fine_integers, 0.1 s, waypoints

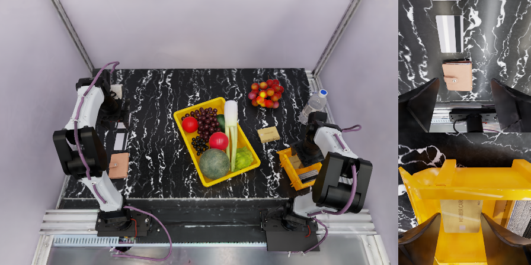R 229 -378 51, 7 -23 -97, -95 -31 1, 53. L 341 350 140, 18 -1 -98, 1 -100 1, 71. Camera -172 14 963, 50 1 -86, 0 -100 -1
22859,-37762,5124,24109,-17451,2891,5295,34134,35001,13958,31163,163,2813,7140

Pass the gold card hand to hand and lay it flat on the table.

22975,-37724,6571,24178,-17503,2917,4674,34090,34948,14008,31144,-75,2809,7176
